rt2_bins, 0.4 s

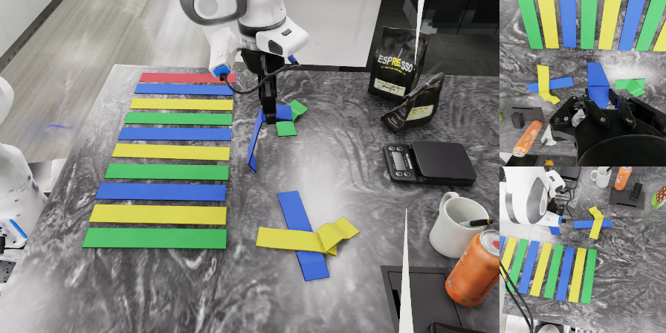R 622 -50 166, 12 0 -99, 12 99 2, 50. Camera 472 -766 711, 11 71 -70, 99 -14 1

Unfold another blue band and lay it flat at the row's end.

0 169 123 126 128 127 128 227
